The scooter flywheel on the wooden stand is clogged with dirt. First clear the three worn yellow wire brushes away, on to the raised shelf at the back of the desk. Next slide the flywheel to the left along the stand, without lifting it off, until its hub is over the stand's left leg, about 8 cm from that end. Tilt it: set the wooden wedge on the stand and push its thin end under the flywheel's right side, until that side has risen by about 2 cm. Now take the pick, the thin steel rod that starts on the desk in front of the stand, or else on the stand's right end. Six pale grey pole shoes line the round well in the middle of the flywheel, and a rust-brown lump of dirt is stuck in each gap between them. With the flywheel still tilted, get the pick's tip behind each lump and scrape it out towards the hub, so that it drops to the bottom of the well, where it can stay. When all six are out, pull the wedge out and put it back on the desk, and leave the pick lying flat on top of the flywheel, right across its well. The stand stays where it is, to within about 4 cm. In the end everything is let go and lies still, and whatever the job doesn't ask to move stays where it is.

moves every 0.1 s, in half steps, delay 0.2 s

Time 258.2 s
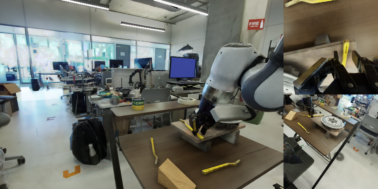C511 R560567382492594533403500476036e605423300

R500508502
R500506502
R500506502
R500506502
R500506500
R500506500
R500506500
R500506500
R500506500498500500464
R500506500498500500464
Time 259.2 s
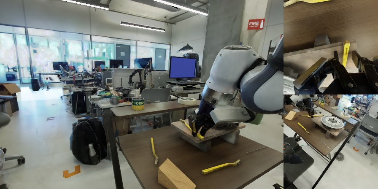C511 R560568382492594534403500476036e604424301

R502508500498500500467
R504508500498502500477
R504508498498502500486
R506504496498502500491
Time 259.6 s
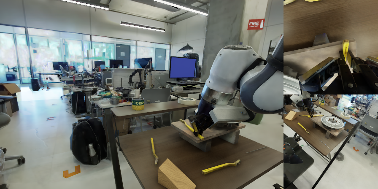C511 R560568383492594534403500476011e604425301

R506504496498502500491
R506504496498500500491
R506504496
R506504496
R506504496
R506504496
R506504496
R506490496
R506478496
R506444498
R504410502498498498491
R499382524502486496491
R491362542504474492491
